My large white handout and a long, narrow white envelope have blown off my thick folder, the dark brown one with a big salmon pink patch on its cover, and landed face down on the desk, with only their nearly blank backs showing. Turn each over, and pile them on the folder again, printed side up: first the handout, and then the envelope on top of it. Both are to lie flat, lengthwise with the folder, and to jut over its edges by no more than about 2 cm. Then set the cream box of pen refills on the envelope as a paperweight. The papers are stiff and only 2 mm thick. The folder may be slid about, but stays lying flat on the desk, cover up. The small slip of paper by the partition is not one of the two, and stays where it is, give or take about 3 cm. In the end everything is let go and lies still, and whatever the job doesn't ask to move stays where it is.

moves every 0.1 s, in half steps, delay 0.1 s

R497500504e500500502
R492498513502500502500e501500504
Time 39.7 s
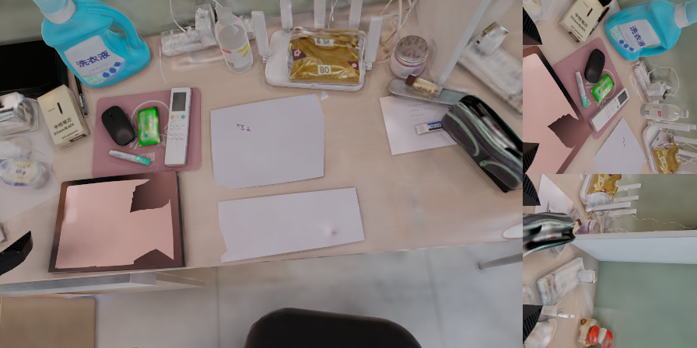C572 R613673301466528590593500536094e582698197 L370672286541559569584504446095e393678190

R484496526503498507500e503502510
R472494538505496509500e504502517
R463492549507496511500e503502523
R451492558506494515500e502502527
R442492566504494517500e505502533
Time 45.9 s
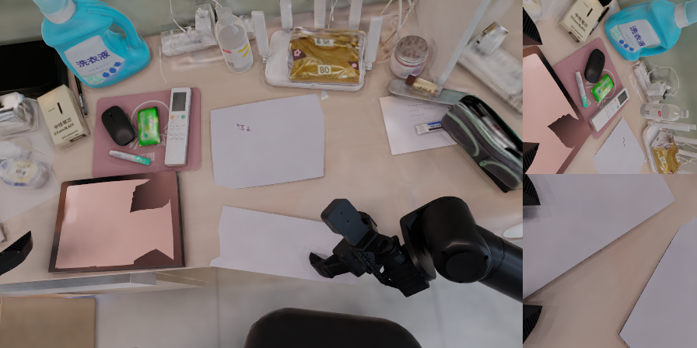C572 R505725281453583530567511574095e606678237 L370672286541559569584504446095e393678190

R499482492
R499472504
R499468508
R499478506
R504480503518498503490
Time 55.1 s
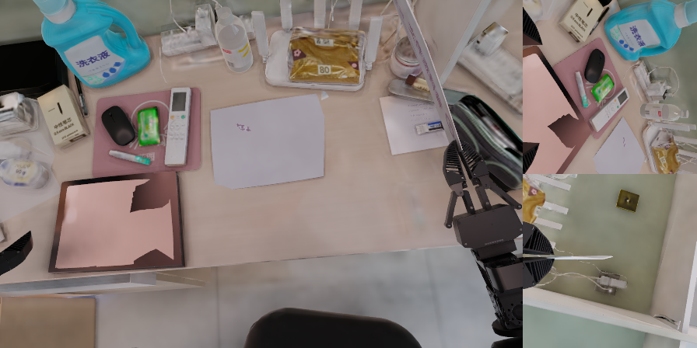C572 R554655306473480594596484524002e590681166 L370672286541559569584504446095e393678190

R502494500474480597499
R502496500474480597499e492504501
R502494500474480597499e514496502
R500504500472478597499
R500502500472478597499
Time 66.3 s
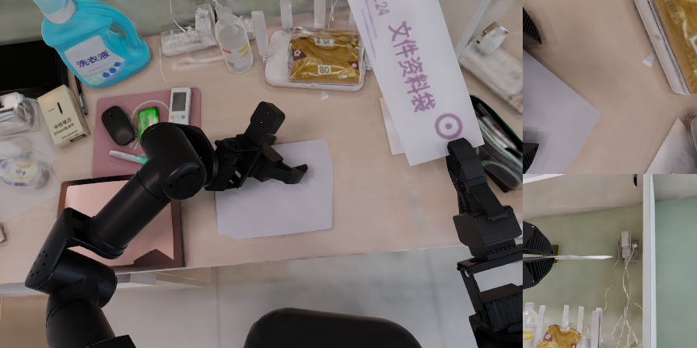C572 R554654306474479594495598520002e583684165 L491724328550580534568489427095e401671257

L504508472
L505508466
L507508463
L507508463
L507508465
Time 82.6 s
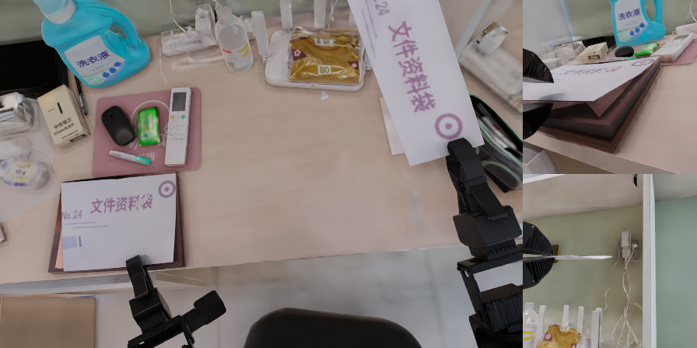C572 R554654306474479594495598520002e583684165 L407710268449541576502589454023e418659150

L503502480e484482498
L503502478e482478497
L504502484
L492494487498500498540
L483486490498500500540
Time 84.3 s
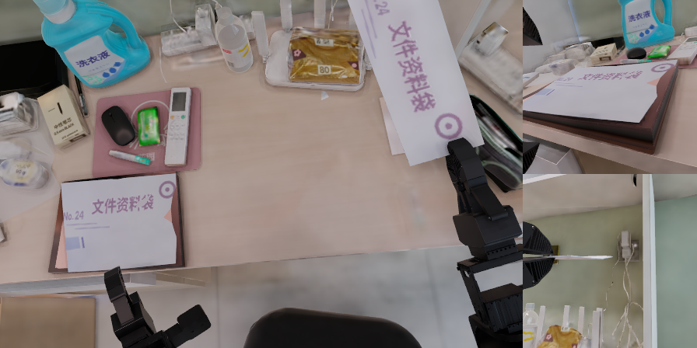C572 R553654306474479594493598520002e583685166 L402705262449541576502589454094e408647149

R452504527501486518498e492532543
R433502533503482523498e488540557
R410500538504476527498e484544570
R387494538504470529498e482544584
R363488537504464527498e480544596
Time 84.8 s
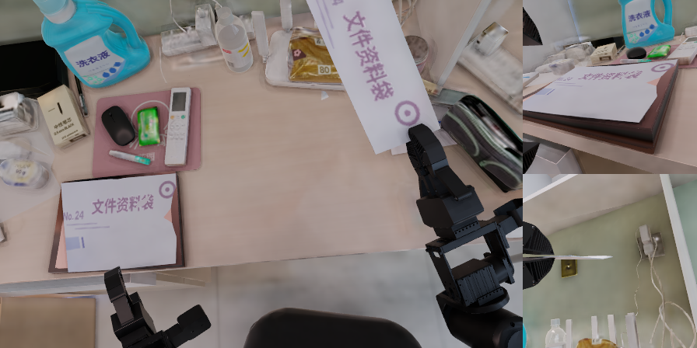C572 R537655314464471589473594519002e580692179 L402705262449541576502588453094e408647149

R338478527505458525498e478538608
R318472516505452523498e477532618
R300470500506448517498e476522626
R289472480507446511498e475510632
R284478459506444503498e477498634
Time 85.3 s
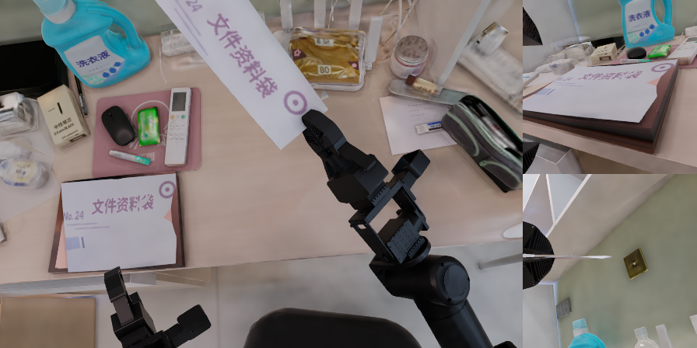C572 R494650318439460568450586506002e575700207 L402705262449541576502588453094e408647149

R284492439507442495498e477486636
R295512422508444487498e477472634
R314534413509448481498e478462626
R337558410510452473498e479452620
R362582418511458467498e482444613
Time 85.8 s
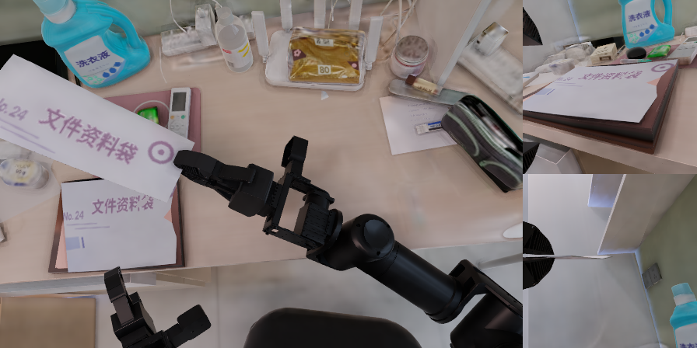C572 R444652300412464530459590488002e569695239 L402705262449541576502588453094e408647149

R393600430513464464498e483436603
R423614447514470462498e485434591
R450618469514476462498e487434579
R471616488514482462498e488434567
R491606507515488466498e490438557
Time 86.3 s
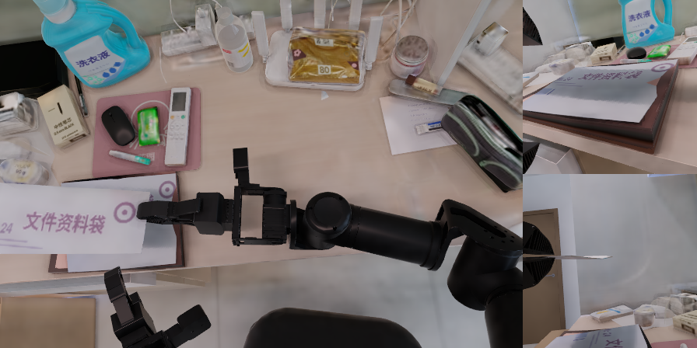C572 R422678286400493502493599491002e565680262 L402705262449541576502588453094e408647149

R504592517512492469498e493446546
R509574521510494475498e495456534
R511552520509496481498e495466523
R508530513506498489498e498480514
R503512507e499492506
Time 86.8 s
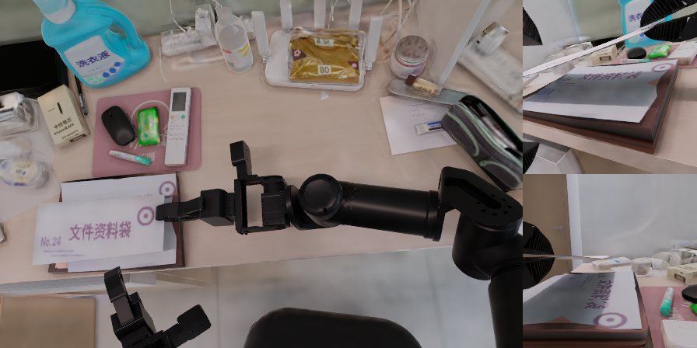C572 R423697290401515496515599500002e564669271 L402705262449541576502588453094e408647149

hold
hold
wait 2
R504510501
R506522501
R508528501
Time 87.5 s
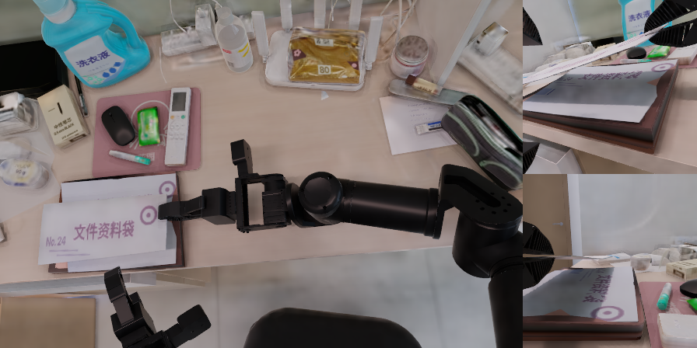C572 R424699291401516496516599501002e564668272 L402705262449541576502588453094e408647149

R508530499
R504528499500500486514
R502528500500500470508
R498518500503500464516
R498516500503500464510
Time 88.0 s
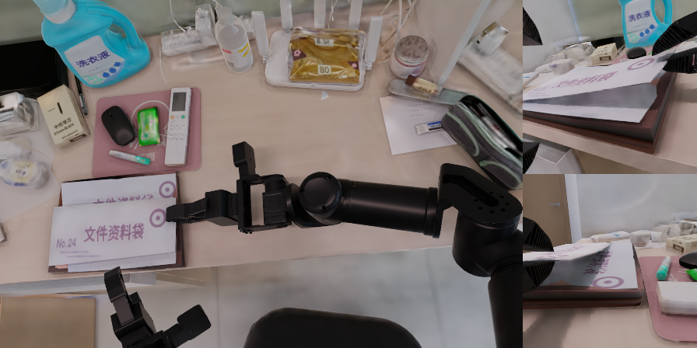C572 R425707291405530496530595501010e563667272 L402705262449541576502588453094e408647149

R506510499502500474512
R512504500502500484507
R514506502501500490500
R514504504
R516502504
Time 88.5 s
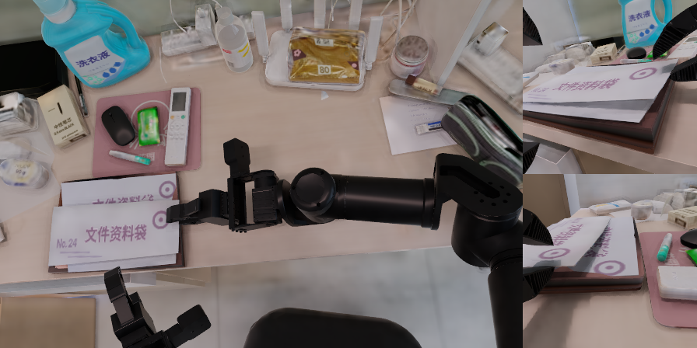C572 R427709291412547496547588502023e562663275 L402705262449541576502588453094e408647149

R516502502
R514500500
R514500500
R514500502
R508500501e509510495
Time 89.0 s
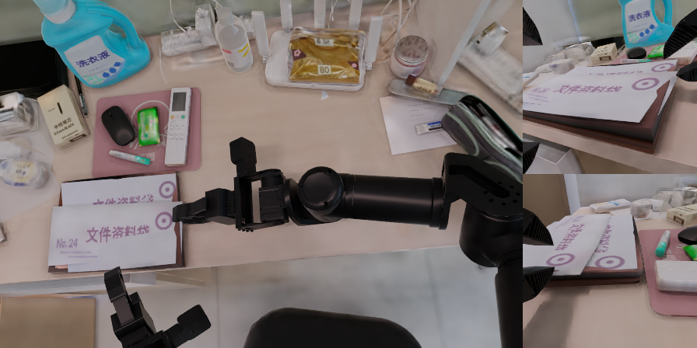C572 R430709291412547496547588502023e565662275 L402705262449541576502588453094e408647149

R510490501e513506496
R514480500
R518476505
R510484503
R505494505
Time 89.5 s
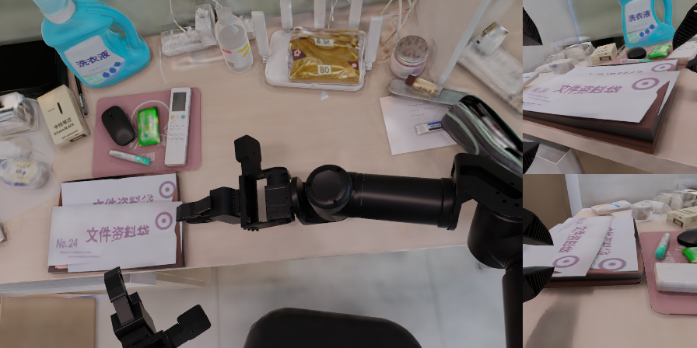C572 R433706291412547496547588502023e568662274 L402705262449541576502588453094e408647149

hold
hold
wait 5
R506492499498502502500e509506495
R523470497495504507500e531522482
R547444499492508511500e560538464
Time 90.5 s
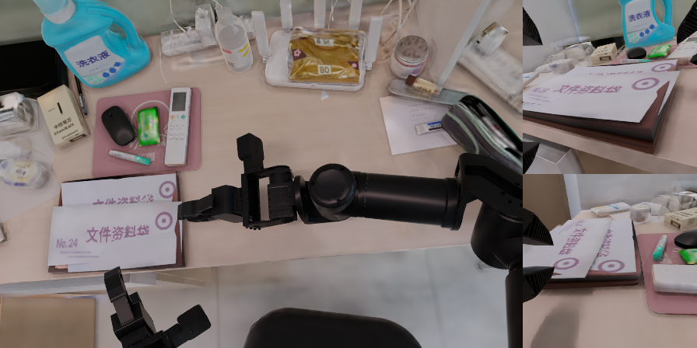C572 R434704291411546497546589501023e571663273 L402705262449541576502588453094e408647149

R574426505492512513500e581548445
R600420508496514514500e593546430
R615428512501516508500e596540421
R616442510506516501500e586528423
R596458504508512499500e568516435
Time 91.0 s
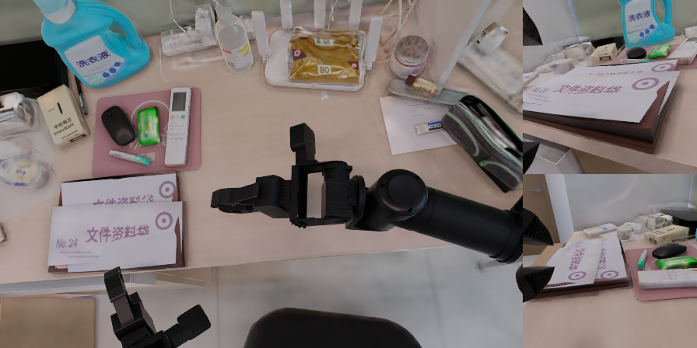C572 R458688293409540506540592494023e590673259 L402705262449541576502588453094e408647149

R563476499506508499500e542508458
R525490497e517504482
R504498499
hold
hold
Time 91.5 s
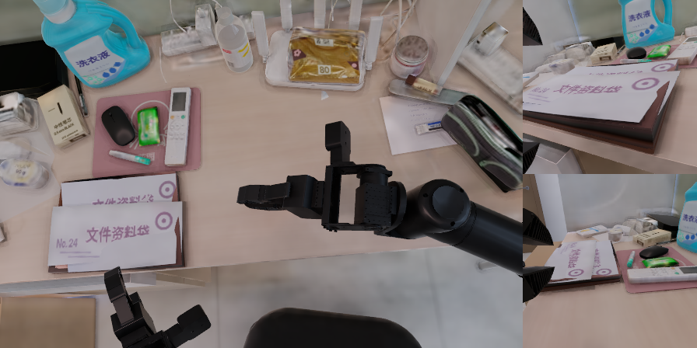C572 R468684294409541512540591495023e599674251 L402705262449541576502588453094e408648150

hold
L493498505e500506502
L475492519504492501500e503524507
L450480537508484499500e510550514
L426464552514476498500e515572522
L407450557521470495500e518586533
L397436558526464490500e520598545
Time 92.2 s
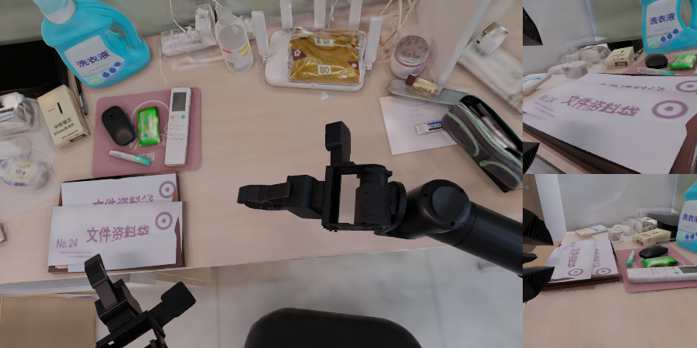C572 R468684294409541512540591495023e599674251 L390702269441539570511591459094e410658153

L392428551529462484500e522604560
L393420543533460479500e524604572
L399420530536460473500e526602585
L412424520539464467500e525592591
L428434510540470463500e525578592
